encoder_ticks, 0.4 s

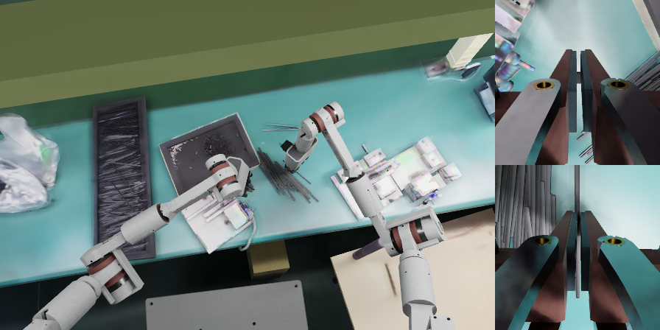R joints 144 -74 -123 -72 39 113 -14, 526 -257 11, 0 1 -100, 65 -76 0, 2. L joints -125 -111 153 -73 -26 92 -138, 473 -115 39, 5 -24 -97, 93 -34 13, 3. Camera 136 -65 1342, 30 -4 -95, -11 -99 1
3689,1201,650,1229,2492,3329,1893,2,623,790,3787,1214,1755,3098,473,3

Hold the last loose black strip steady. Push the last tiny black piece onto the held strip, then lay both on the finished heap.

3691,1203,649,1234,2492,3328,1890,1,623,790,3787,1214,1755,3098,473,1
